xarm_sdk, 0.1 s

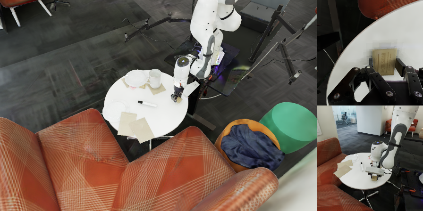R 433 21 24, 0 0 -100, 100 -4 0, 49. Camera 1084 396 1027, -43 -36 -83, -64 77 -1
arm.set_servo_cartesian([433.4, 21.3, 24.0, 179.8, 0.0, 87.6])
arm.set_gripper_position(489)

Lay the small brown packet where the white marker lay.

arm.set_servo_cartesian([432.1, 21.5, 16.6, 179.8, 0.2, 87.8])
arm.set_gripper_position(80)
